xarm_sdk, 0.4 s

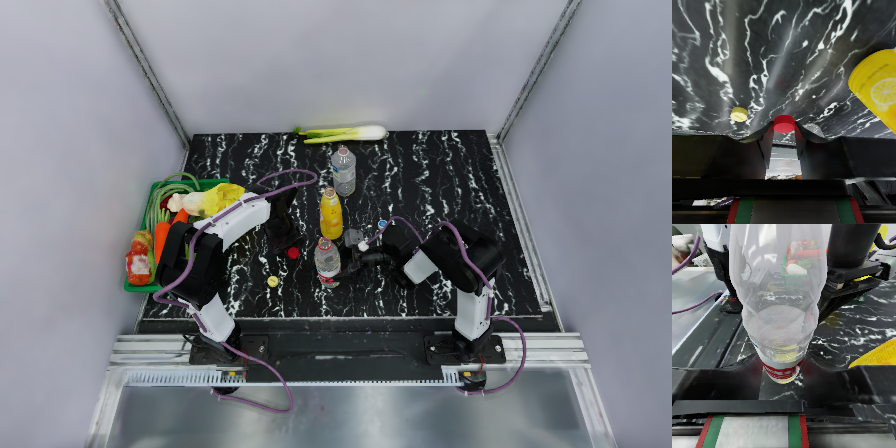R 198 43 83, -11 99 -6, 99 11 -2, 54. L 260 150 64, 7 -7 -99, 45 -89 10, 30. Camera -176 9 958, 51 2 -86, 0 -100 -2
right.set_servo_cartesian([198.4, 43.4, 82.9, -164.1, -86.3, 80.6])
right.set_gripper_position(519)
left.set_servo_cartesian([260.0, 149.5, 64.2, 174.5, -1.7, 26.8])
left.set_gripper_position(294)

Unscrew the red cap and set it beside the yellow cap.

right.set_servo_cartesian([198.3, 42.2, 69.0, -156.6, -87.3, 71.6])
right.set_gripper_position(398)
left.set_servo_cartesian([258.8, 156.9, 12.6, 176.2, -2.6, 24.8])
left.set_gripper_position(149)
